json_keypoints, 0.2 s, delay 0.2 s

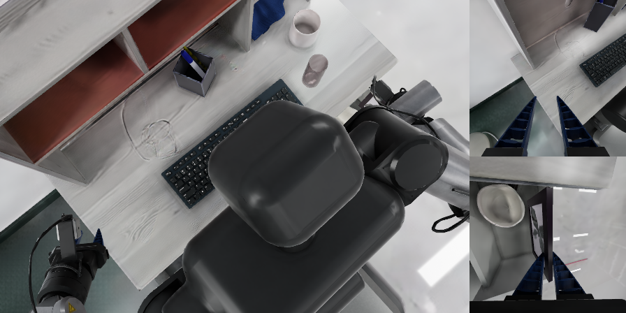R -4 -524 13, -1 -31 -95, -1 -95 31, 15. L 284 320 199, 51 -36 -79, -57 -82 0, 38. Camera 48 69 1246, 14 -12 -98, -66 -75 0
{"right": {"points": [-3.1, -486.9, 127.2, -4.2, -507.7, 7.7, -4.4, -540.9, 18.6]}, "left": {"points": [223.2, 363.2, 292.9, 267.2, 296.7, 198.6, 300.4, 344.1, 198.5]}}

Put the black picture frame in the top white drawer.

{"right": {"points": [7.3, -485.6, 69.6, 6.2, -512.9, -47.7, 6.0, -531.9, -41.6]}, "left": {"points": [223.2, 363.1, 292.9, 267.1, 296.6, 198.6, 300.5, 344.2, 198.5]}}
